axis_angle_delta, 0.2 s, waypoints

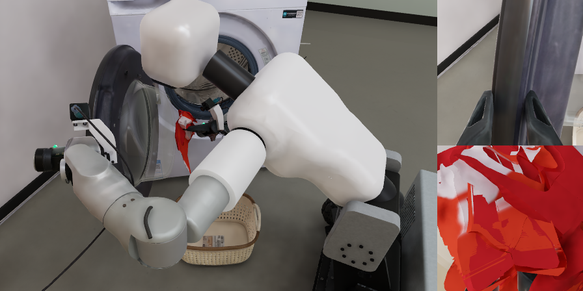R 276 -96 433, 66 70 27, 67 -38 -64, 10. L 306 227 613, 63 -71 -32, -77 -63 -9, 18. Camera -149 579 1028, 32 -69 -65, -91 -42 0

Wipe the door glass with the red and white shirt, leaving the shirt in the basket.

right position: 0.6 -0.9 0.2; rotation: -0.24 -0.02 -0.97 2.0; gripper: 0.0
left position: -0.1 -0.2 -0.1; rotation: 0.17 0.32 -0.93 0.7; gripper: 1.3
